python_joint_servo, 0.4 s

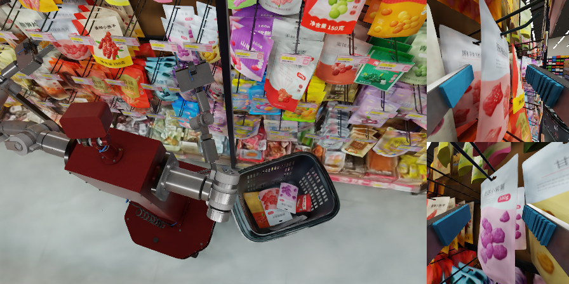R joints 121 -113 66 73 -44 9 -139, 509 -28 1085, 71 53 47, 60 -80 0, 74. L joints -50 -12 70 -68 -21 -84 -64, 406 570 1089, 64 -70 31, -74 -67 0, 74. Torso joints 28. Base. Head 19 26. Camera -217 -477 2044, 35 20 -92, 31 -95 -9
right.servo_j([2.115, -1.979, 1.147, 1.271, -0.764, 0.160, -2.434])
right.gripper.move(0.074)
left.servo_j([-0.880, -0.206, 1.219, -1.183, -0.368, -1.471, -1.125])
left.gripper.move(0.074)
torso.move(0.028)
base.move(0.000, 0.000, 0.000)
head.move(0.331, 0.455)

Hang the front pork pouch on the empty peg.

right.servo_j([2.135, -1.991, 1.159, 1.239, -0.764, 0.170, -2.437])
left.servo_j([-0.887, -0.197, 1.239, -1.198, -0.381, -1.456, -1.110])
base.move(0.000, 0.000, 0.001)
head.move(0.330, 0.457)
